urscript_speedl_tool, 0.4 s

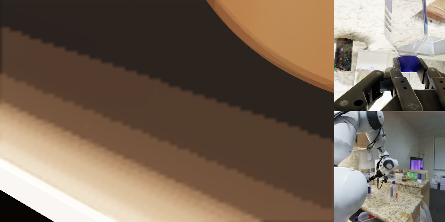R -167 567 673, -1 52 -86, 100 -1 -1, 30. Camera 741, 0 63 78, 100 0 0

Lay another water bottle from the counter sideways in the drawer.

speedl(in_tool([0.001, 0.001, 0.000, 0.01, 0.00, 0.00]), a=5)
rq_move(254)
